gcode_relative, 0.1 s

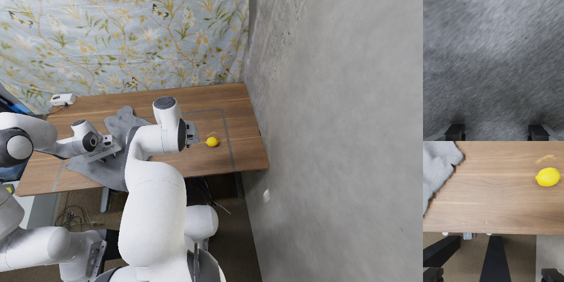R 324 -249 316, -1 2 -100, -1 -100 -2, 78. L 467 215 18, -28 -11 -95, 33 -95 1, 50. Camera -70 -350 1016, 50 -6 -87, -14 -99 -1

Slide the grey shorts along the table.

T2 G91 G1 X-3.5 Y2.6 Z1.3 A0.0 B0.0 C0.0 S49.9
